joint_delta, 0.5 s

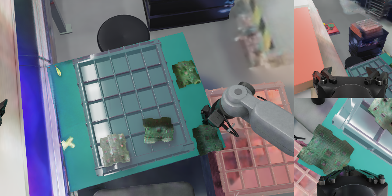R joints 24 25 -77 100 -4 7 -64, 445 -262 9, 5 15 -99, 71 69 15, 0. L joints 34 74 -6 -115 -134 26 33, 414 333 532, 78 -22 -59, -27 -96 0, 89. Camera 124 -6 1216, 35 -3 -94, -10 -100 0

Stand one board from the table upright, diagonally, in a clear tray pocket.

R505459496550492490494500
